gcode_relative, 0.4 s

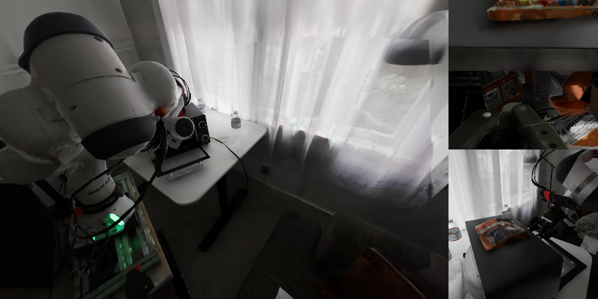R 379 250 164, 12 85 -51, 99 -14 0, 46. Camera 154 -578 657, 42 66 -62, 81 -58 -7

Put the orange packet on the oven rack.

G91 G1 X-7.1 Y-28.9 Z-25.4 A6.3 B-0.8 C-0.2 S46.3
